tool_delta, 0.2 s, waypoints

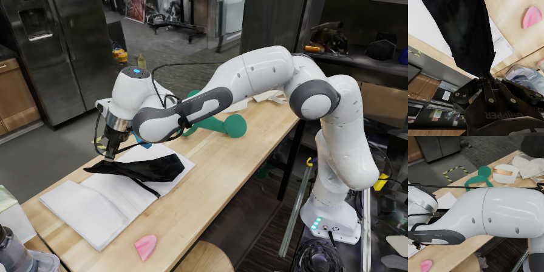R -311 617 634, -40 92 -2, 7 1 -100, 9. Camera 838, 0 63 78, 100 -1 0

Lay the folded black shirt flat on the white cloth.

R488520541501501501491
